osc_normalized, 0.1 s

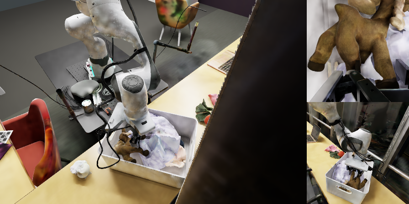R 605 -114 124, 0 0 -100, -64 77 0, 58. Camera 964 -311 827, -53 41 -74, 61 79 0

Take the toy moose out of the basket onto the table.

[0.000, 0.000, 0.000, 0.000, 0.000, 0.000, -0.31]
